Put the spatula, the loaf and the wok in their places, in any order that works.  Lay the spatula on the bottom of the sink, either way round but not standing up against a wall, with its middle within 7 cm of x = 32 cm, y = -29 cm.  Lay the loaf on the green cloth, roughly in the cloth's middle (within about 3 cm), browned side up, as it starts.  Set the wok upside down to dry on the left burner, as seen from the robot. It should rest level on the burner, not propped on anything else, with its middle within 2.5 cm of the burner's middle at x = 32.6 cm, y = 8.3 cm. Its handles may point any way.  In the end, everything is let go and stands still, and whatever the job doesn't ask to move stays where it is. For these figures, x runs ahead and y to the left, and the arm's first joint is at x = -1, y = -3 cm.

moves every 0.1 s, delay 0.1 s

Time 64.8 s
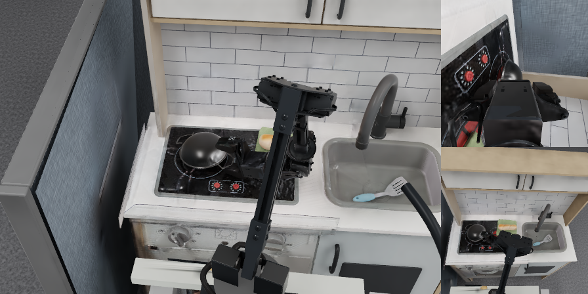C547 R501699427413529540526596487056

R500501500498500495500
R500502500496500491500
R502500500495499488500
R504498498496498487500
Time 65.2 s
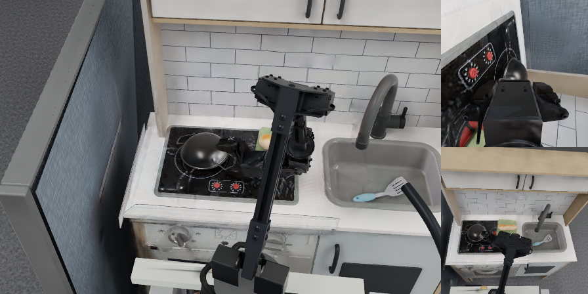C547 R502701428418542539537591480056

R507499497496499487500
R510497496497500490500
R511496495497500492500
R512490496499500496500
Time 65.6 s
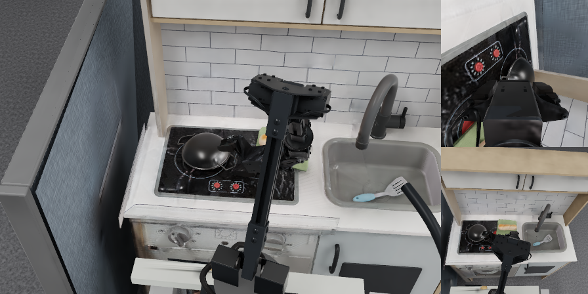C547 R505700426425557534551582476056

R512482496
R511474496
R510468497
R508468498
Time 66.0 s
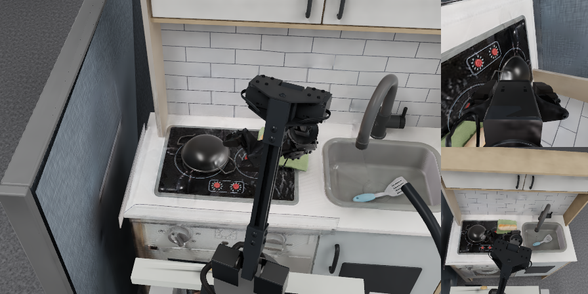C547 R508692425426558534552582475056

R506470499
R504482499
R503493499
R502498499
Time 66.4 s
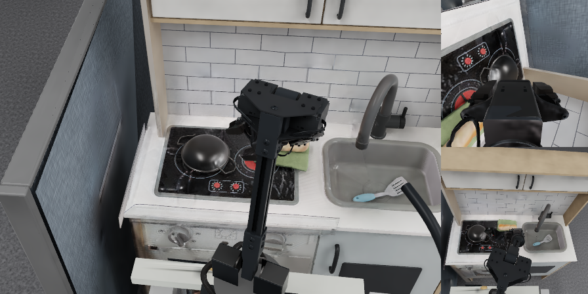C547 R508686424426558534552582475056

R501498499
R501498499
R501498499
hold
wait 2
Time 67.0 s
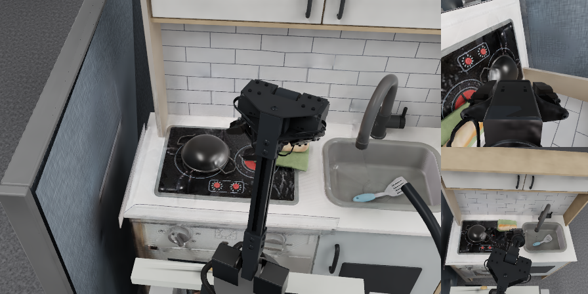C547 R509685424426557534552582475056

hold
hold
hold
hold
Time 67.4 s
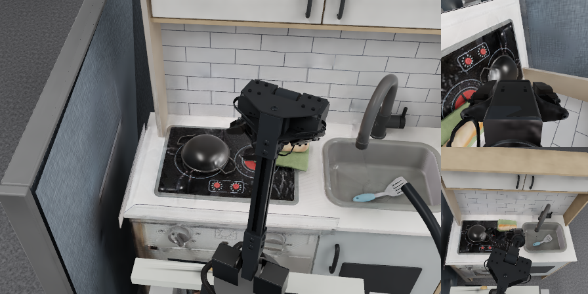C547 R509685424426557534552582475056

hold
hold
hold
hold
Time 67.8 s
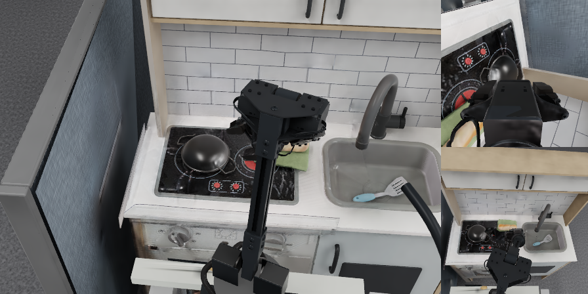C547 R509685424426557534552582475056

hold
hold
hold
hold
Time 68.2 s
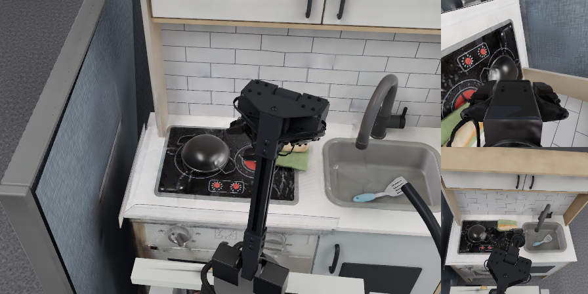C547 R509685424425557534552582475056

done
